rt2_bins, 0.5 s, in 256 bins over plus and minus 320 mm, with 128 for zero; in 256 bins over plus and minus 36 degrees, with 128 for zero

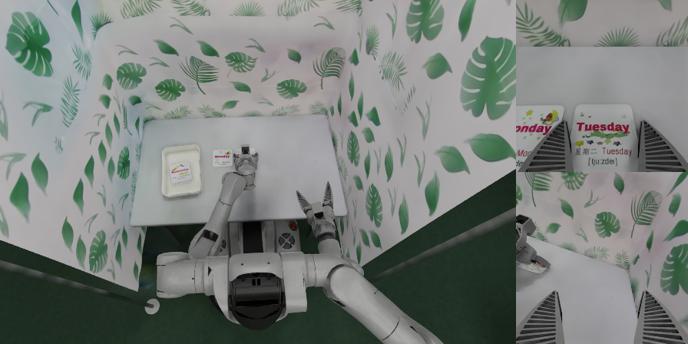R 370 -255 206, 94 1 -33, 12 -94 31, 119. L 656 18 20, 72 1 -69, 1 -100 -1, 102. Camera -145 5 1351, 47 -3 -88, -5 -100 1

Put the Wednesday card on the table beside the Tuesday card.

0 128 128 128 128 128 128 2 118 157 146 127 104 130 36
